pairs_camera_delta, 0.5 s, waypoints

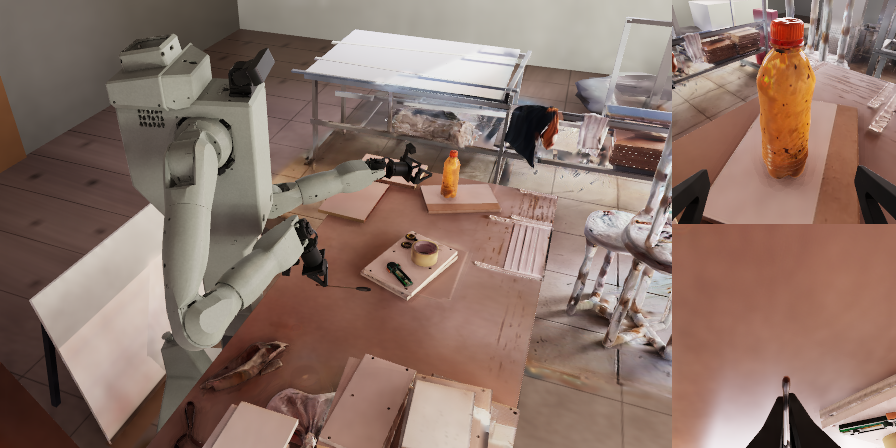R -37 183 1832, 34 79 51, 7 -56 83, 4. L 349 -215 2345, 92 -2 39, 34 53 -78, 89. Camera 1307, 0 -83 -56

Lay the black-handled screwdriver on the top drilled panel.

R: position x=+114 y=-95 z=+139 rotation rx=+1.1 ry=-24.4 rz=-21.1 grip=-4 | L: position x=+0 y=+0 z=+0 grip=+1
